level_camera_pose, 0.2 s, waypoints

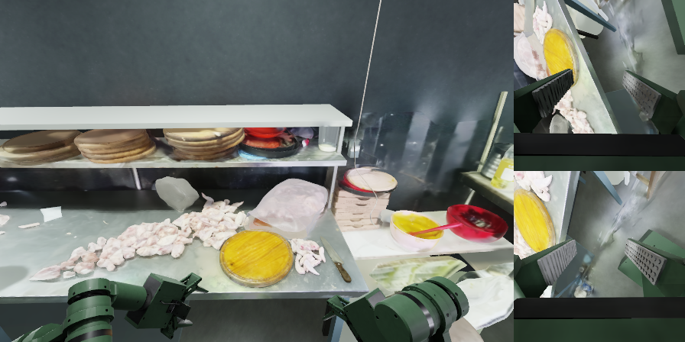R 193 633 358, -21 91 37, 45 42 -78, 74. L -167 623 427, 29 82 49, -42 57 -71, 75. Base. Head 0 26. Camera 770, 0 45 89, 100 1 0
R548658340479591537545542422074 L458656357529582549458557429075 B500500500 E500500

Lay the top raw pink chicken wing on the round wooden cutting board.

B509499501
